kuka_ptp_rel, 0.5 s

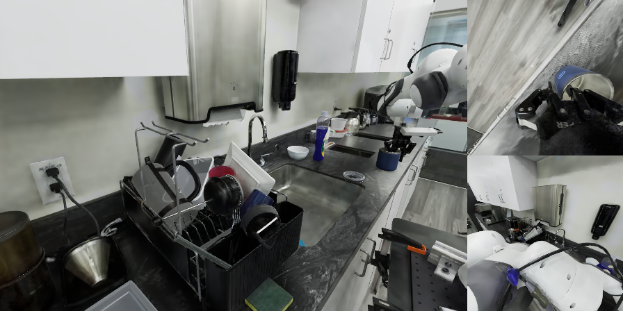R joints -62 68 -26 -56 27 118 -28, 192 -755 52, 0 0 -100, 86 51 0, 39. Camera 257 565 464, 54 -77 -35, -82 -57 0

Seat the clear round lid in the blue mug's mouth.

PTP_REL {A1 0.73, A2 -5.21, A3 -0.80, A4 -1.65, A5 -1.35, A6 -3.52, A7 0.32}
GRIP(38.6)
